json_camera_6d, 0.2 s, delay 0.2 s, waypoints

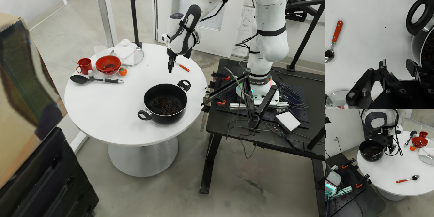R 51 -234 1441, -4 63 78, -23 75 -62, 46. Camera 1104, -1 -65 -76
{"arm": {"position": [0.051, -0.234, 1.441], "rotation": [0.971, 0.207, -0.116, -0.234, 0.751, -0.618], "gripper": 0.046}}

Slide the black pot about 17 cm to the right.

{"arm": {"position": [0.034, -0.198, 1.415], "rotation": [0.987, 0.134, -0.088, -0.159, 0.760, -0.631], "gripper": 0.045}}
